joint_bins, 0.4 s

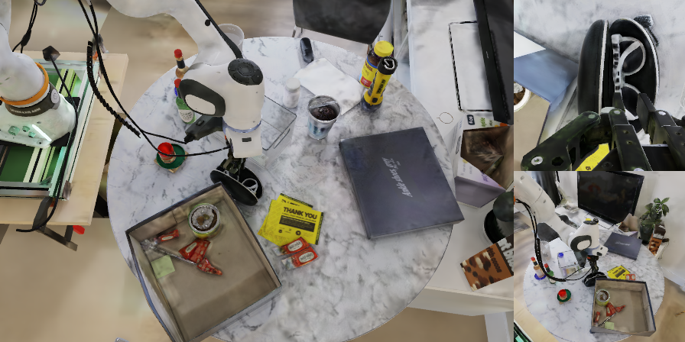R joints 13 31 -25 -121 11 147 15, 542 -146 100, -9 -11 -99, 55 83 -14, 20. Camera 602 -595 974, -1 45 -89, 100 2 0

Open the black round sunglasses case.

125 136 132 130 131 134 127 57
